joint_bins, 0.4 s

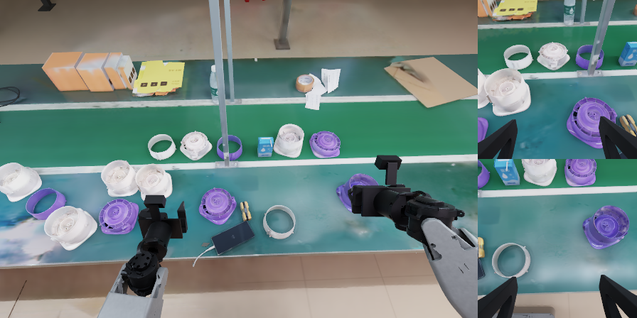R joints 15 -39 6 135 -80 -54 -59, 441 -262 387, 65 0 -76, 0 -100 0, 71. L joints -32 13 1 -125 14 28 -8, 439 261 310, 91 0 -42, 0 -100 0, 71. Torso joints -88. Base. Head 0 55. Camera 162 61 937, 58 1 -82, 0 -100 0

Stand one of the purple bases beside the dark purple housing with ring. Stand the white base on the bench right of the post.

128 128 128 128 128 128 128 204 128 128 128 128 128 128 128 205 128 144 127 128 128 128
